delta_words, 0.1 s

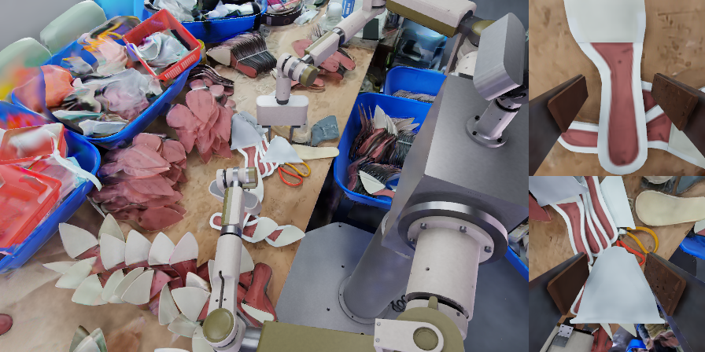R 51 902 794, -1 100 0, 100 1 1, 59. L -67 1037 608, 14 95 27, 90 -1 -43, 71. Camera 1073, 0 81 58, 100 0 0

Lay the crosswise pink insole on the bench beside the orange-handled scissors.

R right 0 close 27 L down 2 tipaway 0 close 1
